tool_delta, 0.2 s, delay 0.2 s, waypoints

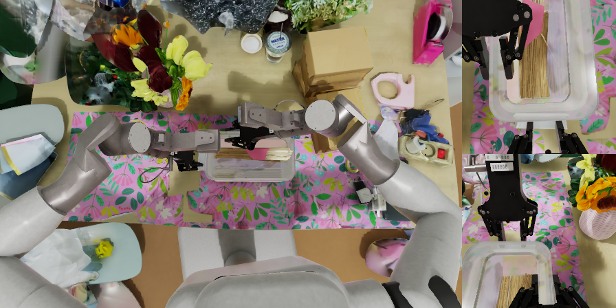R -3 849 225, -80 60 1, 1 0 100, 18. L -84 871 172, 47 88 0, -1 0 -100, 30. Camera 973, 0 98 20, 100 0 0

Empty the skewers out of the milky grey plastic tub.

R504500495498500501482 L502500492499500500499
